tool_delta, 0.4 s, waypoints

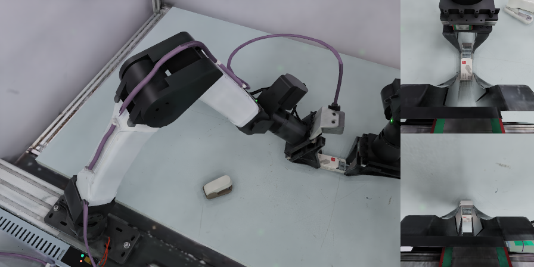R 354 689 387, 0 100 -1, -29 -1 -96, 27. L 277 683 411, 85 46 -25, -27 -1 -96, 31. Camera 704, 0 82 57, 100 0 0

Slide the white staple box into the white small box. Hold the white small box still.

R487499498500499500499 L500500500500501501498
